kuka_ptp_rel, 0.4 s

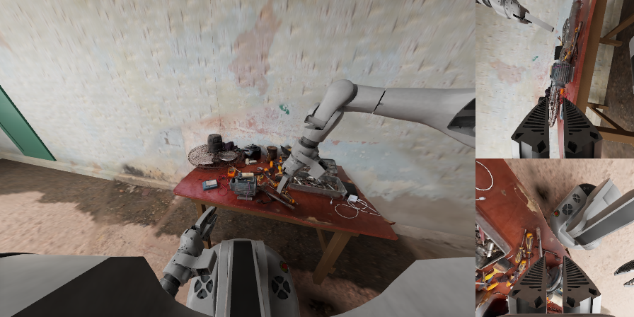R joints 16 -60 -93 -107 -59 79 25, 240 -182 163, 19 17 -97, -67 74 0, 43. L joints 130 46 22 -127 57 19 28, 156 130 91, 95 -31 0, -6 -17 -98, 36. Base. Camera -244 23 561, 89 0 -46, 1 -100 0

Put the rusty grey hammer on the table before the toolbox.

R: GRIP(43.5)
SET_base({forward 20.9, left 0.0, turn_left 0.00})
